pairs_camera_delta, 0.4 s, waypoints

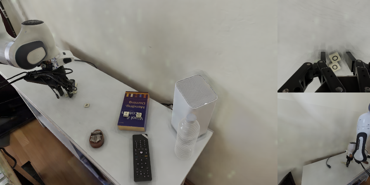R -343 7 850, 5 71 70, -96 -15 22, 41. Camera 595, -5 -72 -70

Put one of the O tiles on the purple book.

position x=+0 y=-1 z=-2 rotation rx=+0.0 ry=-0.3 rz=-0.3 grip=-40
